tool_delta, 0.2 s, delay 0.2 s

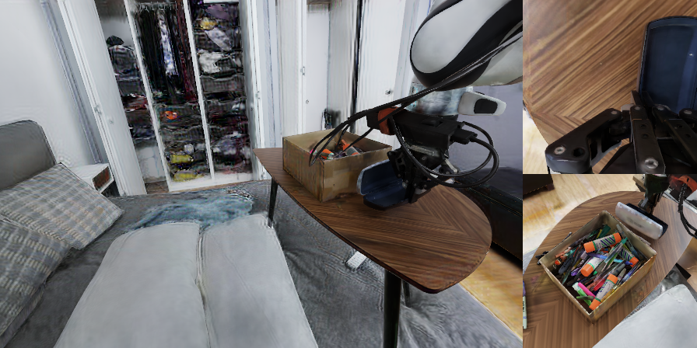R 294 263 460, -1 100 3, -49 -3 87, 4. Camera 315, -2 40 92, 100 4 0

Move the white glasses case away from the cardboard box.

R445463497499501454496
